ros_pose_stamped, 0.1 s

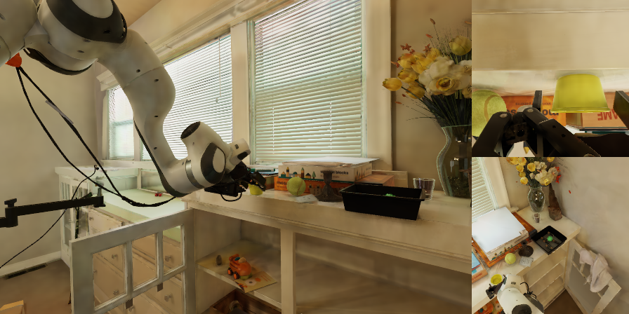R 766 155 26, 81 13 -57, -15 99 1, 76. Camera 197 -453 164, 62 78 -3, 78 -62 -2
pose: {position: {x: 0.7658, y: 0.1553, z: 0.0256}, orientation: {x: -0.065, y: 0.883, z: 0.037, w: 0.463}}
gripper: {position: 0.0765}

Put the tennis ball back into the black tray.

pose: {position: {x: 0.7660, y: 0.1549, z: 0.0268}, orientation: {x: -0.064, y: 0.885, z: 0.035, w: 0.461}}
gripper: {position: 0.0761}
